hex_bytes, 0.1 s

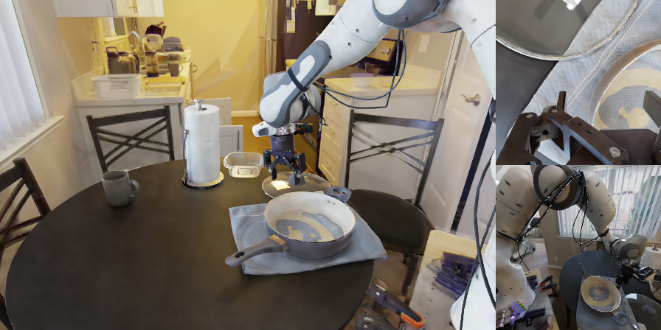R 121 486 933, 11 99 -6, 77 -13 -62, 85. Camera 600, 0 42 91, 100 1 0

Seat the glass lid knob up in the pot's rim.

8B87C97FC81B7F8864085
